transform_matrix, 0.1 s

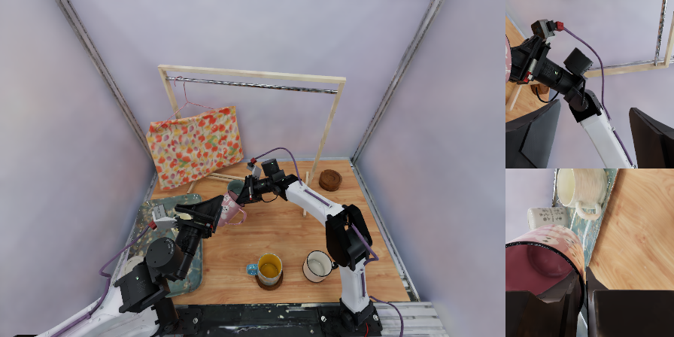R 370 72 189, 9 89 -46, 32 -46 -83, 6. L 237 112 387, 97 -23 4, -8 -20 98, 70. Camera -55 1 873, 66 1 -75, -1 -100 -3
right matrix: 0.945 0.316 0.086 0.370 0.072 -0.458 0.886 0.072 0.319 -0.831 -0.455 0.189; gripper: 0.006
left matrix: 0.220 -0.084 0.972 0.237 0.952 -0.199 -0.232 0.112 0.213 0.976 0.036 0.387; gripper: 0.070

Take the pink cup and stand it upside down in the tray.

right matrix: 0.971 0.238 0.023 0.371 0.037 -0.246 0.968 0.069 0.237 -0.939 -0.248 0.238; gripper: 0.000
left matrix: 0.146 -0.048 0.988 0.239 0.985 -0.086 -0.150 0.109 0.092 0.995 0.035 0.354
